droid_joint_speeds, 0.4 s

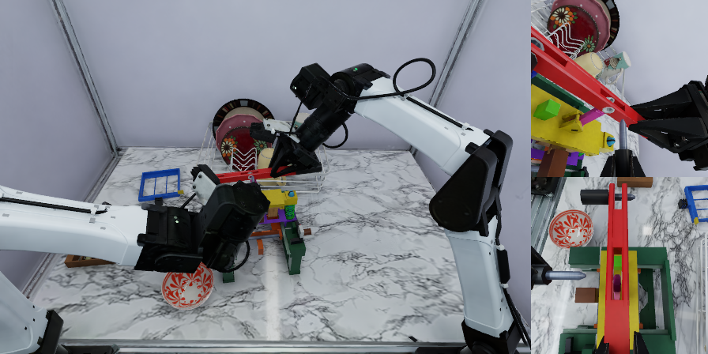R joints 40 123 133 -76 -33 -50, 306 -18 257, -10 63 -77, 99 14 -1, 16. L joints -77 91 64 1 -59 -85, 233 28 265, 94 -25 -22, 6 -51 86, 12. Camera -186 11 652, 77 -1 -64, 0 -100 2

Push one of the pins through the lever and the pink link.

[0.00, -0.01, -0.02, 0.01, 0.00, 0.00, 1.00, 0.00, 0.00, 0.00, 0.00, 0.00, 0.00, 1.00]
